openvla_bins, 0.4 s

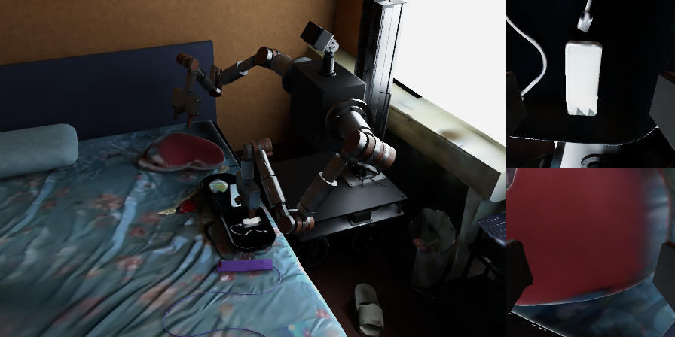R -342 -231 2259, -25 86 45, -83 -43 37, 72. L -21 165 1881, 0 82 57, -39 -53 76, 72. Camera 1290, 0 -83 -56

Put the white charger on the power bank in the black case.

128 128 128 128 128 128 255 138 146 141 129 138 133 253
